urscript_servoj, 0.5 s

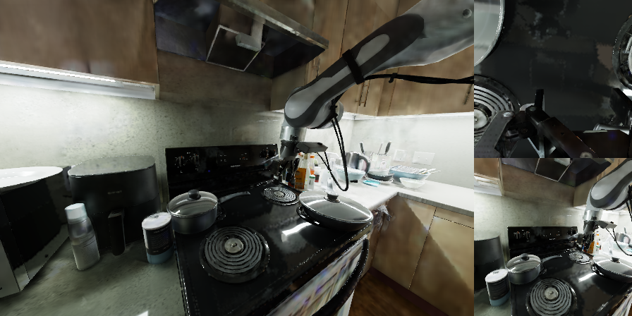R joints 7 2 -1 -122 3 130 -6, 567 68 171, 8 6 -99, -19 98 4, 72. Camera 164 464 377, 89 -42 -20, -42 -91 2
servoj([0.1185, 0.0312, -0.0161, -2.1337, 0.0599, 2.2666, -0.1084])
rq_move(44)

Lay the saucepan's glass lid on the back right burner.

servoj([0.1868, 0.1417, 0.0334, -1.9993, 0.0235, 2.2816, 0.0038])
rq_move(46)
